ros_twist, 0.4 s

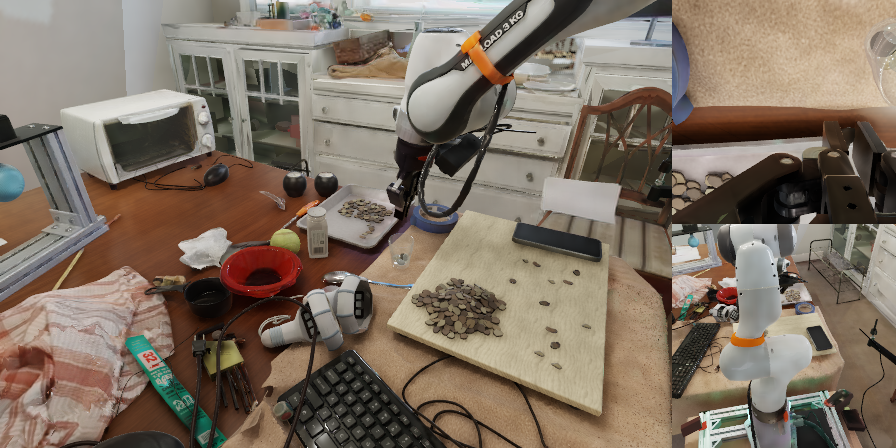R 645 -145 106, 13 -4 -99, 10 99 -3, 13. Camera 382 535 501, 46 -73 -51, -85 -53 0

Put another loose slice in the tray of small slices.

twist: {linear: {x: 0.131, y: -0.007, z: -0.042}, angular: {x: -0.02, y: -0.08, z: 0.05}}
gripper: {position: 0.000}
